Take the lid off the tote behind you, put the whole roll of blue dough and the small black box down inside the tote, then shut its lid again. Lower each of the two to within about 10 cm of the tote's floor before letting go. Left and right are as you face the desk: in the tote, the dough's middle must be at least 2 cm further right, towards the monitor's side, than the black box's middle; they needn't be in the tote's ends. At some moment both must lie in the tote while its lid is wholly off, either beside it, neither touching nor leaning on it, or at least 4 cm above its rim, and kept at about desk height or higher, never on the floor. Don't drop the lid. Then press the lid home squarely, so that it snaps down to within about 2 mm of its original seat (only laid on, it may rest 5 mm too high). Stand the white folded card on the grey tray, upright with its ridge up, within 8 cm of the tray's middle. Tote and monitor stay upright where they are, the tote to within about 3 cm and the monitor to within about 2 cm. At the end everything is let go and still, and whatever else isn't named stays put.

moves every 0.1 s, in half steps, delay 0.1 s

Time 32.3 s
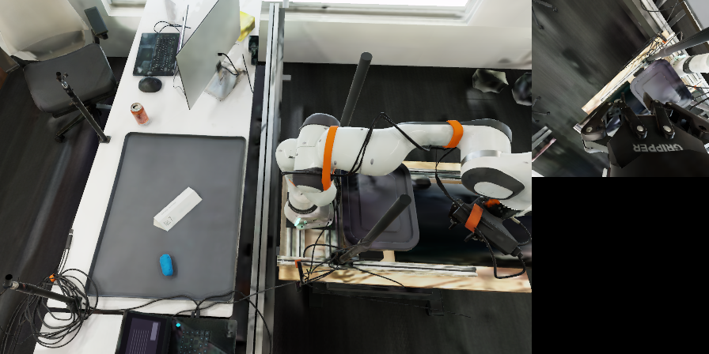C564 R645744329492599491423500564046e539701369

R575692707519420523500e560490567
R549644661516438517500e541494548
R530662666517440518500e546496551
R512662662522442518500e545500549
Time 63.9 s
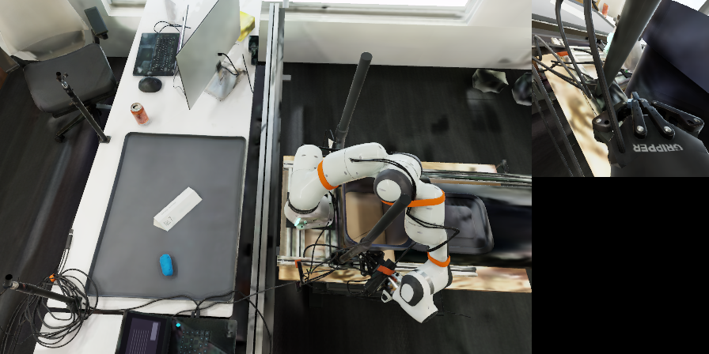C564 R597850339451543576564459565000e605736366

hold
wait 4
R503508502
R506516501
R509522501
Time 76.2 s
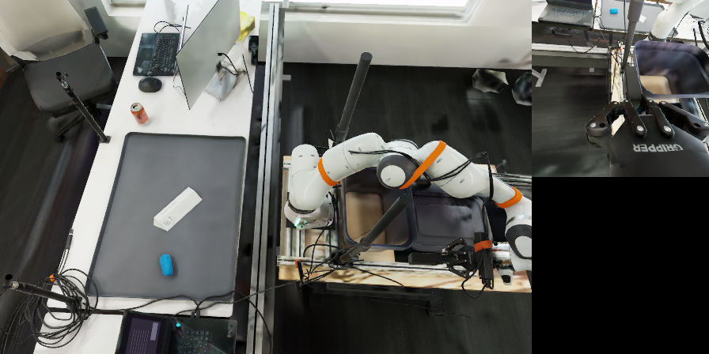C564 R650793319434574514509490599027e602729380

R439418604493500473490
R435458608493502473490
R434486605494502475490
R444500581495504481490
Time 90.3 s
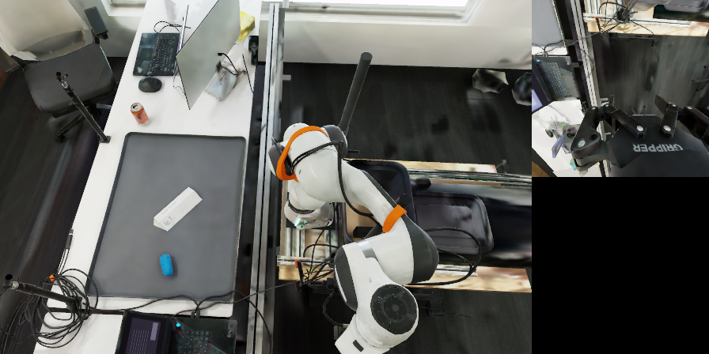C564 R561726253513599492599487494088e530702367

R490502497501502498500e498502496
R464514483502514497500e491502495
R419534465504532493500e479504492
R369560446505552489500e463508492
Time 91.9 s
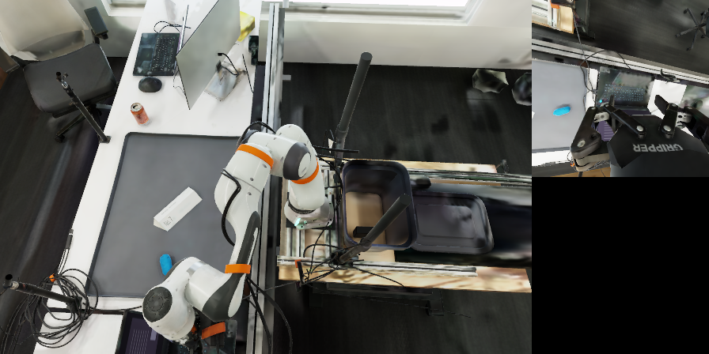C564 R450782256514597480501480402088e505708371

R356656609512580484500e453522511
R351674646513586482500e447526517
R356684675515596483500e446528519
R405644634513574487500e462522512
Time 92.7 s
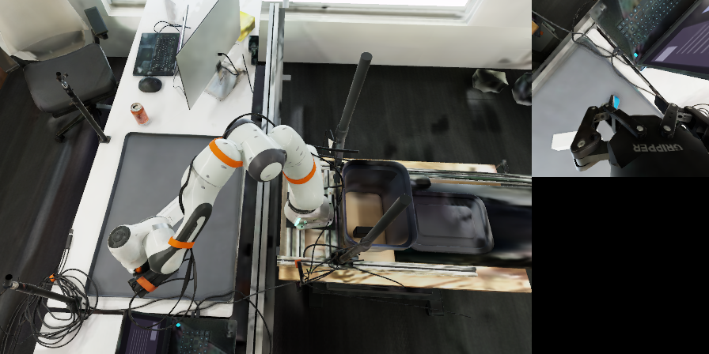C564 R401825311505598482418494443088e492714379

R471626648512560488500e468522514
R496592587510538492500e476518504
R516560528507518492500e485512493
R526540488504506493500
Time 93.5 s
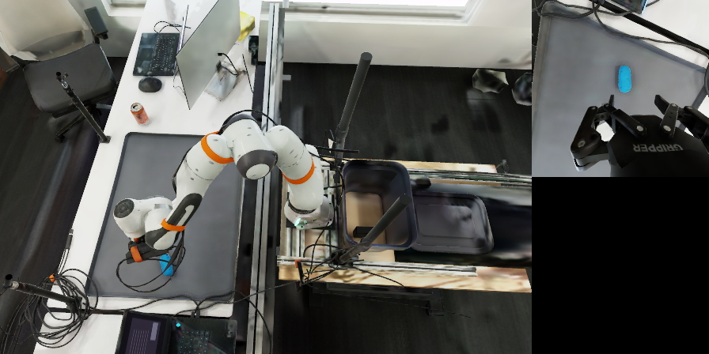C564 R394838333503599484405498469088e489716382

R525528482503496495500
R513520489
R502514497
R496506502
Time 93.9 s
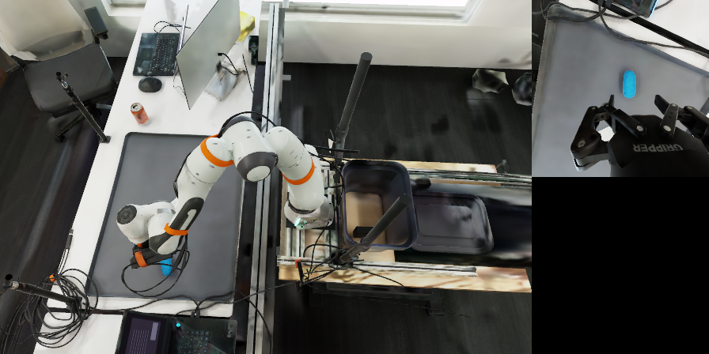C564 R398841330505599486405500468088e489717381

R493502503
R493498503
R496496500
R496496500
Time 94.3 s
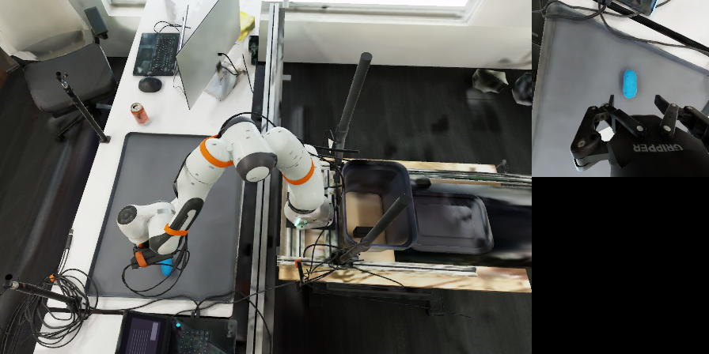C564 R397842331505599486405500468088e488717380

R496498500
R496498500
hold
hold
hold
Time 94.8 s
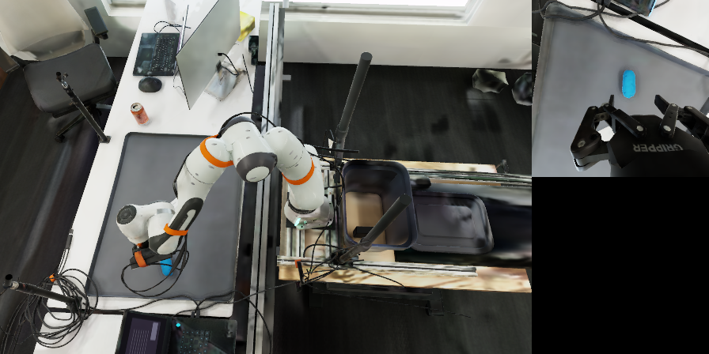C564 R397841331505599486405500468088e488717380

hold
hold
hold
hold
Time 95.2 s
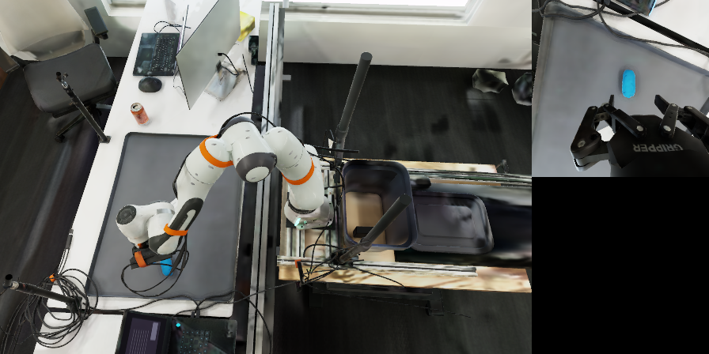C564 R397842331505599486405500468088e488718380

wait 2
R504528498499496497500
R504558493
R503560495500494500500
R499576490
R494584487498494503500
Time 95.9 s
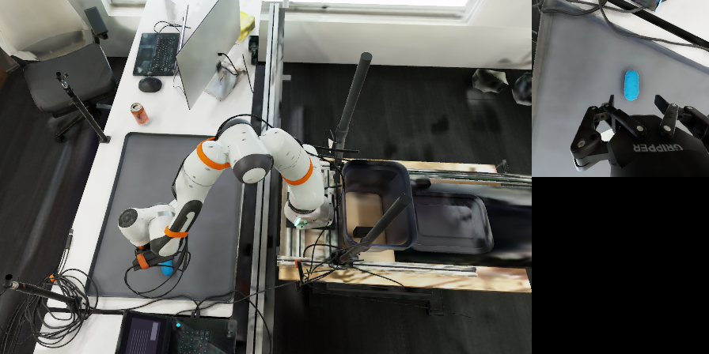C564 R398849330507599487406502466088e485720380

R494566487
R494566487
R493564489
R492558490
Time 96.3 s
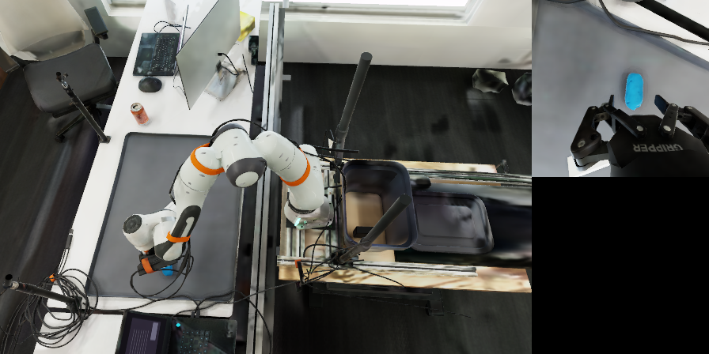C564 R399860328507599486406502465088e480725379

R492554493
R490536497
R489518498
R488506500500500504460
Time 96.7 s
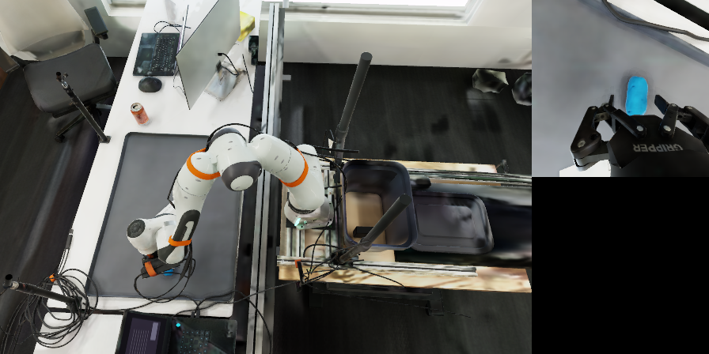C564 R399866327508599486407502464088e477728378

R489500503501500505460
R491498504501500505460
R493500503502500504460
R496500502501500503460
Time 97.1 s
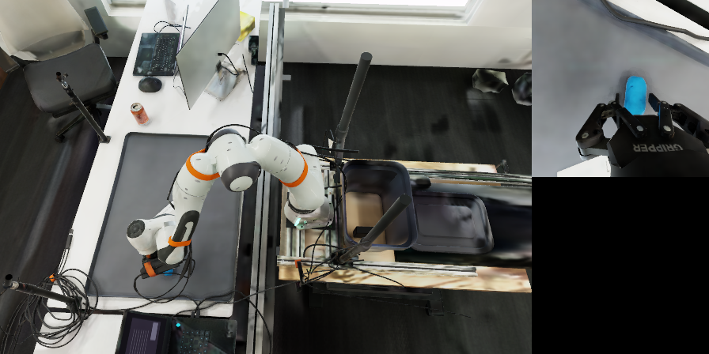C564 R398866327507599486407501464057e477729378

R499500502501500503460
R499498502499500502460
R502500501500500500461
R502500501500500500464
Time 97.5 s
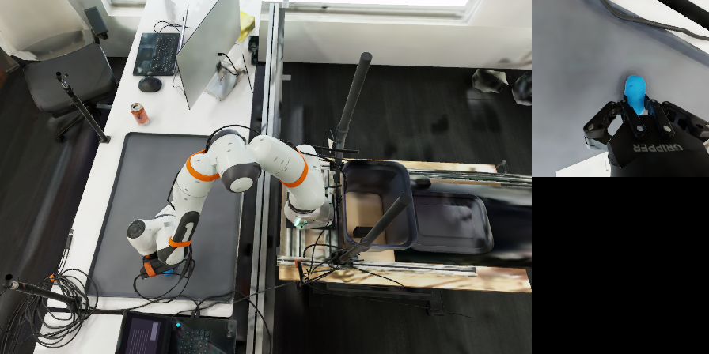C564 R398866327506599486407501464036e477729378

R502500501500500500464
R502500501500500500464
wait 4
R503480502
R502458504
R501426505
R502396508
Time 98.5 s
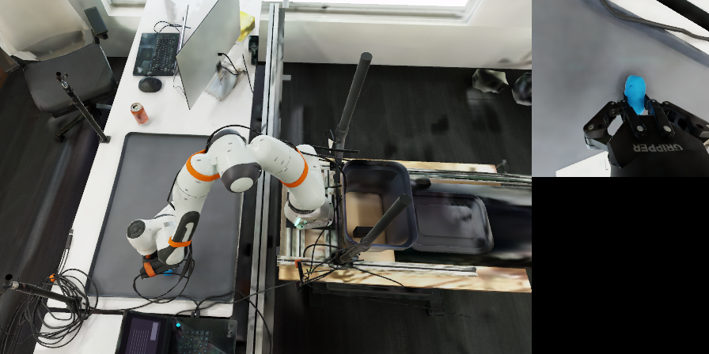C564 R397865327505599486407499464036e478727378

R514366508
R525346506
R546338493500498496490
R563340482501494494490
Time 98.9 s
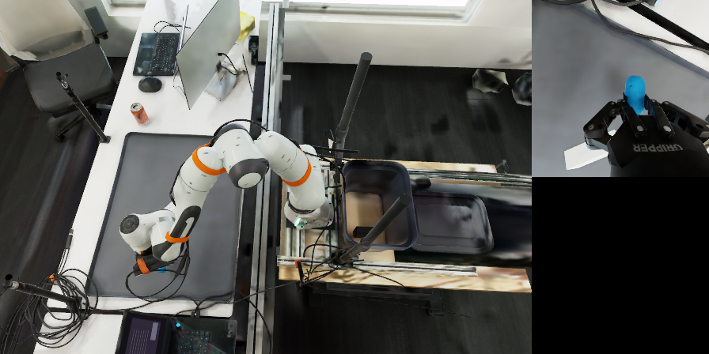C564 R395847327503599487407498464036e485720378

R580350472503490495490
R591358466503488495490
R596364462505488496490
R598368461505488496490
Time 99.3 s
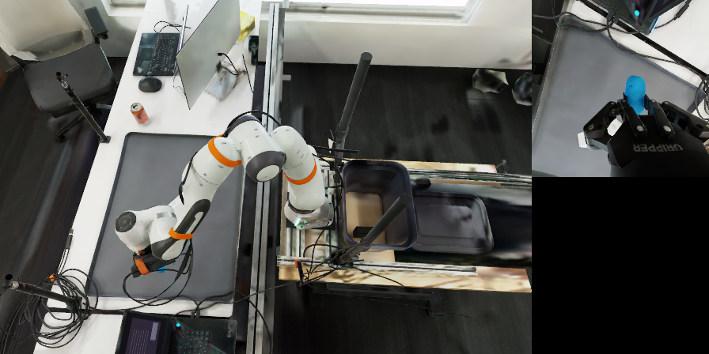C564 R403826322503599489409498458036e497711379

R597368460505488496490
R596370462505490496490
R596370462507490497490
R594370461507490497490
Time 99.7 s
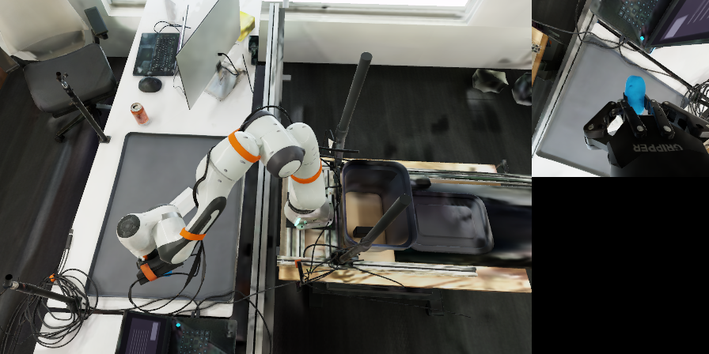C564 R413808315502600492413498451036e509705378

R574406475504494498490
R549440488
R531472500500502493490
R522492506500504493490
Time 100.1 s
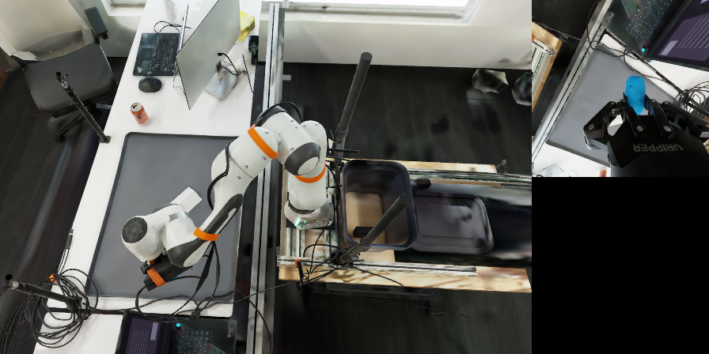C564 R420797311500600494415497447036e517702378

R518498504498504492490
R517496503500504493490
R515494502500502493490
R511492502
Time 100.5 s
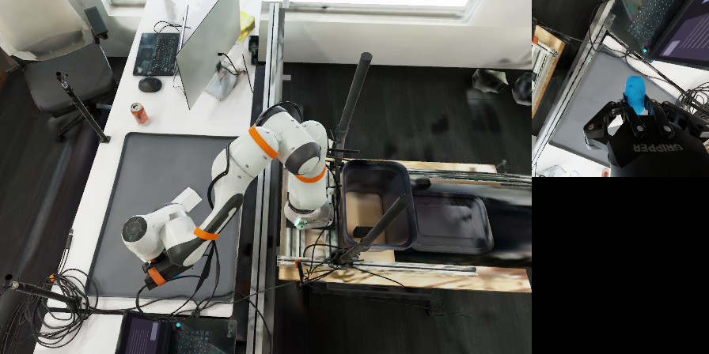C564 R421798312503600494414500449036e517702378

R505490499
R502490497
R499492497
R498496496
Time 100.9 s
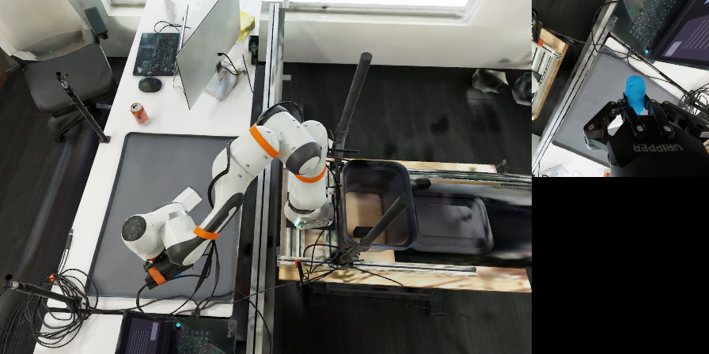C564 R422797312504600494414501449036e518702378

hold
hold
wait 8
R501500494e498500499
R510496480500494500490e499500497
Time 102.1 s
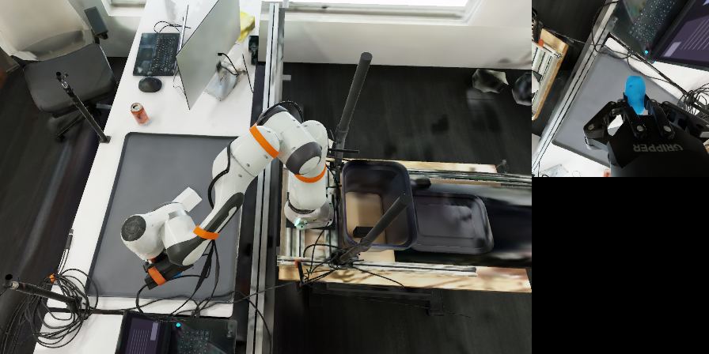C564 R422796311505600494414501449036e518702378

R523490458502486501490e501500494
R542482432502476501490e505500489
R560472405501468503490e507500485
R579464386502458504490e508500484
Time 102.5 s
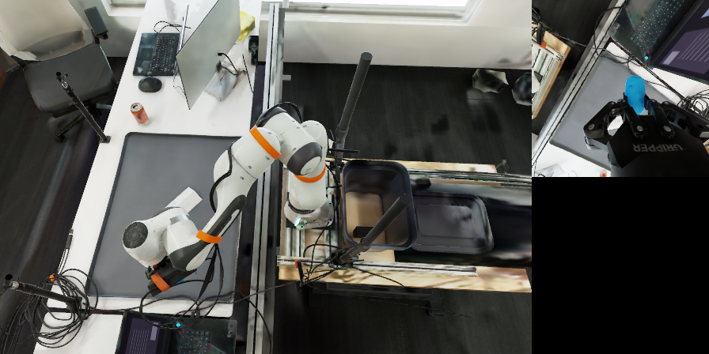C564 R428794303505600494418501443036e518702377

R599456373502450504490e507502481
R615448364504444505490e508502479
R631442362503438507490e508502479
R648434361502434508490e508502479
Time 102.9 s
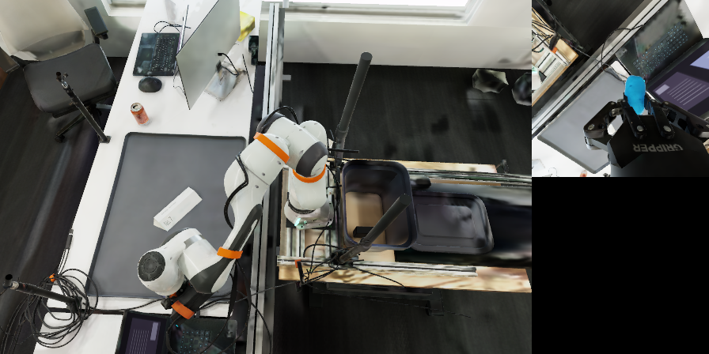C564 R447787281506600495435500424036e521702374

R665426364501430510490e509502482
R683416372501426510490e509502482
R697406384498424511490e510502483
R712398397497422510490e513500487
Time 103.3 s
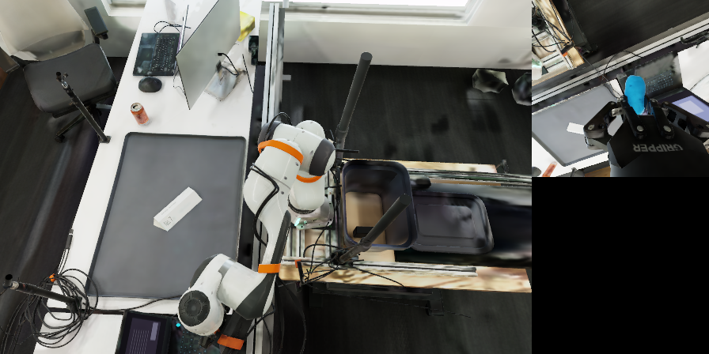C564 R477774259504600496465498406036e524702371

R722390415495422511490e513500489
R729384435493422512490e514500492
R731378458490424513490e515498498
R729374482488424512490e515496502
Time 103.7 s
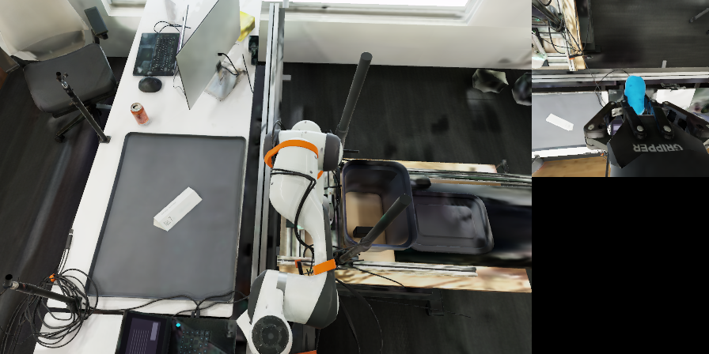C564 R515756246502600493502493400036e528701369

R722372504488426512490e516496505
R713374524487430513490e516496508
R699376542486434512490e517496510
R686382557484436514490e519494514
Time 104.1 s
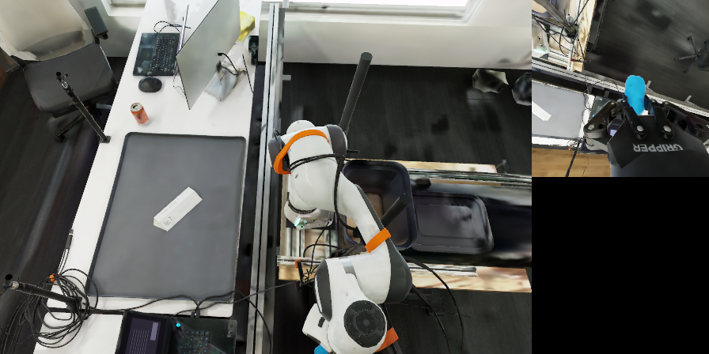C564 R552735248503599486537486408036e530701371

R666390566484440514490e520494517
R647400570483446516490e520494517
R628412571483452516490e521494515
R608426568486458515490e521496515
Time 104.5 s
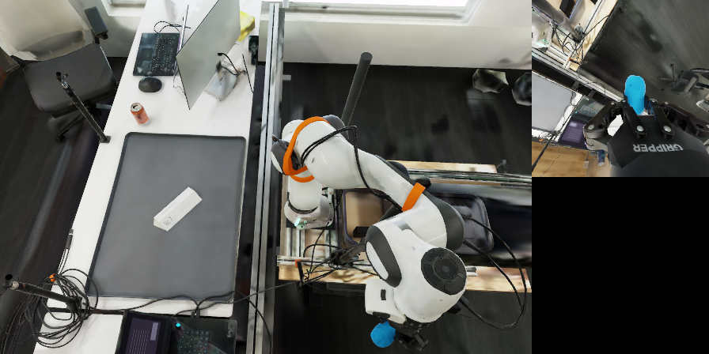C564 R579716261506598479560480423036e532700373

R589440561486462515490e522496514
R570454547489468514490e522496511
R550470533490476513490e520496510
R531486514492484514490e518498504
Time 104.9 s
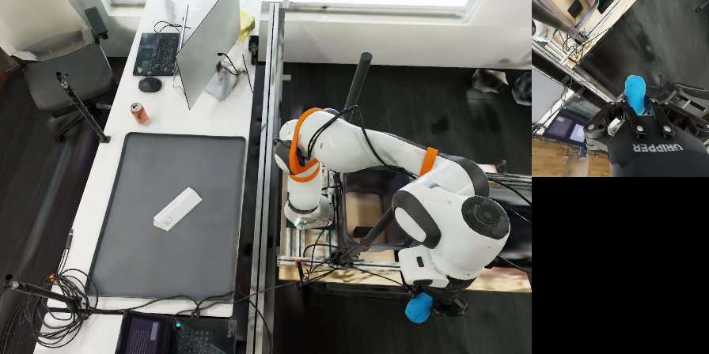C564 R592705272509597475572477435036e533699375

R514500499494490513490e517498503
R506510490494494513490
R502516485497494512490
R502516485497496512490
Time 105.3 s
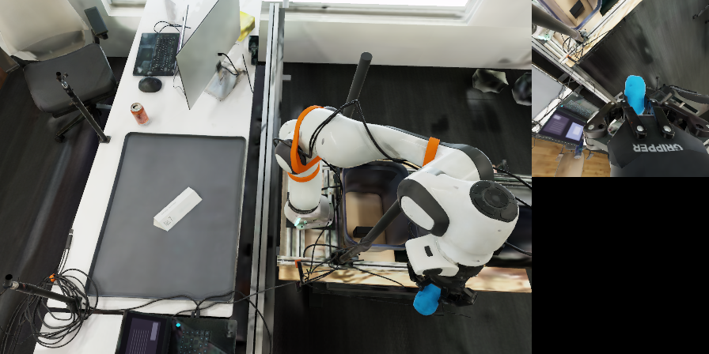C564 R593703273509596474574476437036e533699376

R505516484497496512490
R505516484495496511490
R507516485497496510490
R507514488498498508490
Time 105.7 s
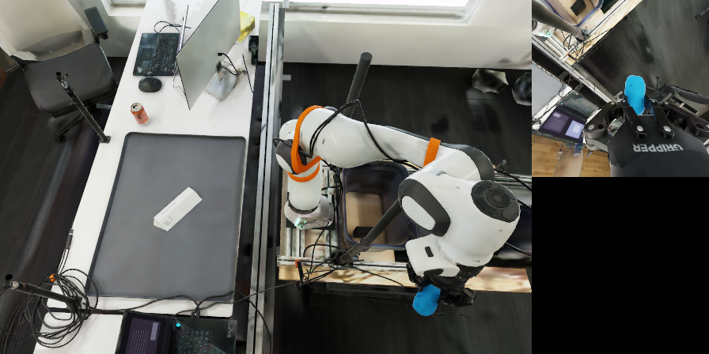C564 R593704273506596474575478438036e534699376

R508510491
R505506491
R502502492
R500498493
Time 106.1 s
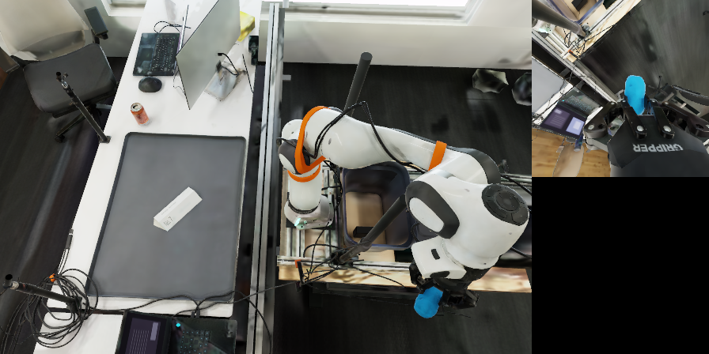C564 R594706272503596473576481438036e536699376

R499498495
hold
hold
hold
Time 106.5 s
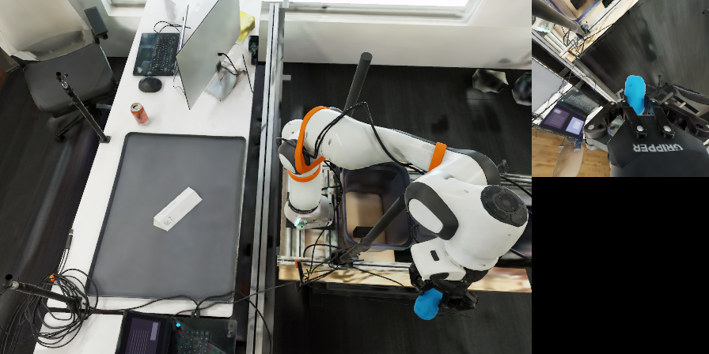C564 R593705271503596473576480438036e536699376

hold
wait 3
R502500504
R502500504
R503500502
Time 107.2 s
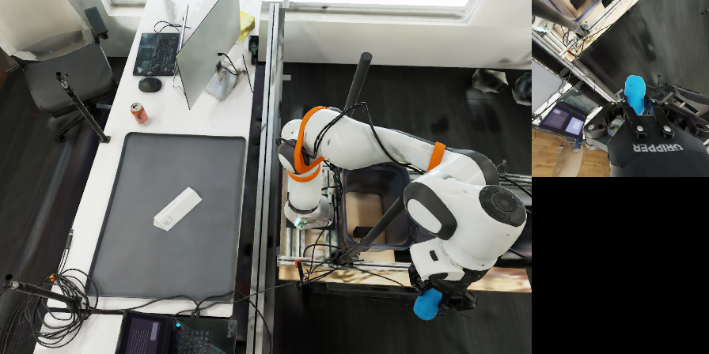C564 R594705271504596473576479439036e535699376

R503500502
R503500502
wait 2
R512508507502494501490e498500499
R539528524505480503490e496500500
R579560551511456509490e491500499
R620598587515430514490e485502498
R654634628519406519490e478502494
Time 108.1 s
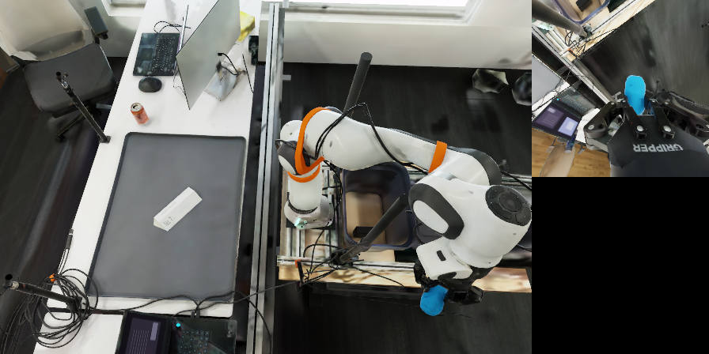C564 R603712277505597477587485452036e535699375

R669664676524386522490e471504490
R617624639518414516490e474504489
R607636670521402515490e468506483
R595650710525384517490e462510474
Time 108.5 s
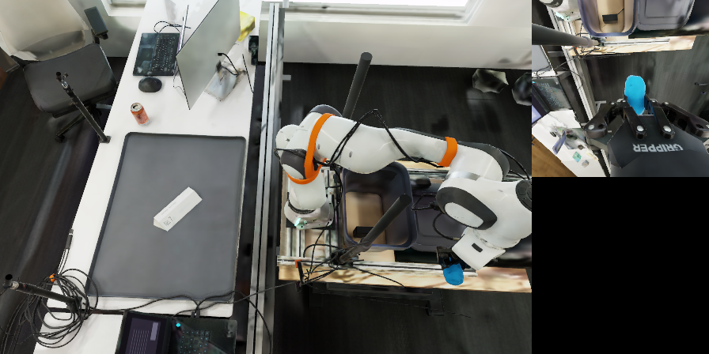C564 R626733300501599488600499499036e533700374

R565618671521408512490e463508475
R556636708523398516490e466510468
R534650736524382519490e469514462
R516616685521408512490e473512467
